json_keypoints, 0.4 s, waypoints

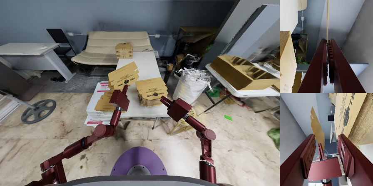R 494 -162 193, 74 67 0, 1 0 -100, 28. L 578 94 228, 95 -20 22, -17 24 96, 1. Camera 186 -2 637, 63 -1 -77, 0 -100 1
{"right": {"points": [404.8, -242.7, 192.8, 493.8, -162.2, 217.0, 494.1, -162.5, 168.9]}, "left": {"points": [463.5, 118.8, 202.1, 576.3, 97.1, 238.4, 579.9, 91.9, 218.2]}}

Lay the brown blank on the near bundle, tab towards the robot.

{"right": {"points": [404.8, -242.8, 192.8, 493.8, -162.3, 217.1, 494.1, -162.5, 168.8]}, "left": {"points": [433.2, 246.5, 150.0, 537.5, 208.3, 196.4, 542.3, 203.6, 177.5]}}
